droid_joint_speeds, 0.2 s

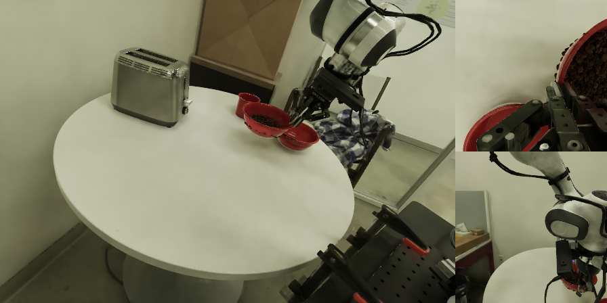R joints -1 29 -22 -125 60 151 -19, 533 -201 140, 25 19 -95, 76 57 32, 7. Camera 170 419 433, 58 -60 -55, -59 -78 23

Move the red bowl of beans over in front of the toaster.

[0.18, -0.09, 0.16, -0.17, 0.10, 0.25, 0.20, 1.00]
